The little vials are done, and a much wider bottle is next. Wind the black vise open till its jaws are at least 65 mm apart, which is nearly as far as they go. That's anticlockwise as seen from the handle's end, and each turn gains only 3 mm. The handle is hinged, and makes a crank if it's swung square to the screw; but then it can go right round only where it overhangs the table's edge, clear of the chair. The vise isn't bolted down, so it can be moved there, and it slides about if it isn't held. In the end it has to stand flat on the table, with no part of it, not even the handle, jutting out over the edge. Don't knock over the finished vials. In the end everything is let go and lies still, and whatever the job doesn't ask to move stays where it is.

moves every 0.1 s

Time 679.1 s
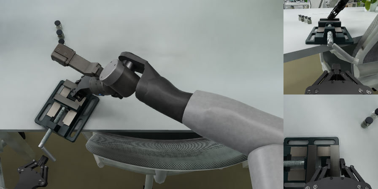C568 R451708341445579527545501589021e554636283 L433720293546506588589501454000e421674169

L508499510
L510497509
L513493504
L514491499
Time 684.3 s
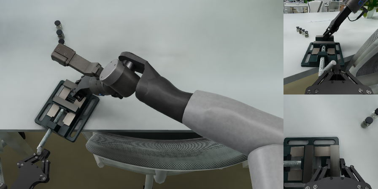C568 R451708341445579527545501589021e554636283 L439702293546506588589499454000e424667162

L483483508
L494493504
hold
hold
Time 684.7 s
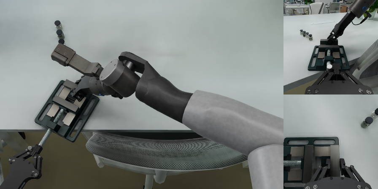C568 R451708341445579527545501589021e554636283 L435698295546505589589500454000e421667162

hold
hold
L487499508
L475499516
L469508517
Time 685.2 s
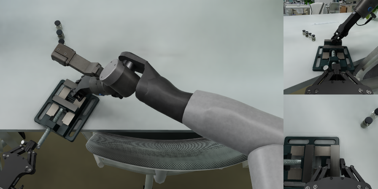C568 R451708341445579528545500589021e554636283 L430698298547505588588500453000e418669166

L470517515
L477527511
L483532507
L496536501
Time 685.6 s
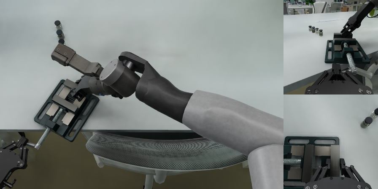C568 R451708341445579528545500589021e554636283 L422707302546504589589501454000e415674173

L504538496
L517534490
L524529486
L530516483
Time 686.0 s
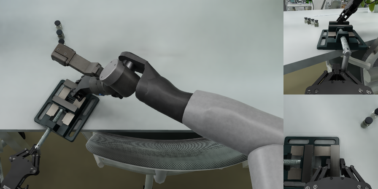C568 R451708341445579528545500589021e554636283 L427718300546505589589502454000e418677175

L532508481
L532494482
L530484483
L523474487
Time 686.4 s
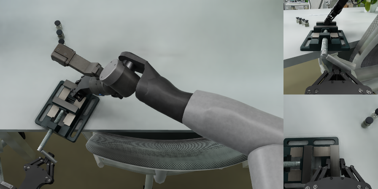C568 R451708341445579527545501589021e554636283 L439716293545506589589501454000e425673167

L516468490
L504464497
L495463501
L484466508
